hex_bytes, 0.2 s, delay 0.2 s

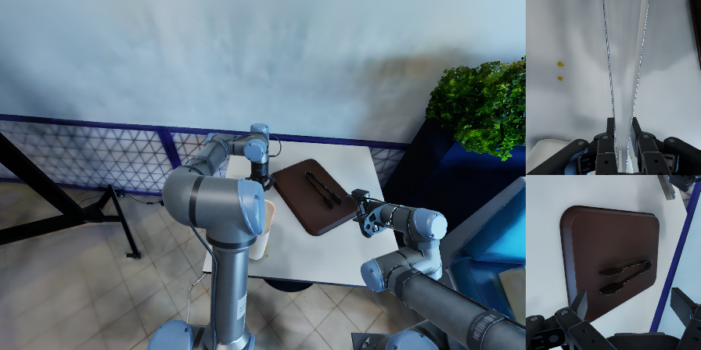R 336 760 499, -34 70 63, -34 -71 61, 87. L -6 883 643, 0 93 -38, 100 1 3, 19. Camera 1702, 1 76 65, 100 -1 0

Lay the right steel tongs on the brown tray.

80080080080080080000179AAD38257717FD690FFD
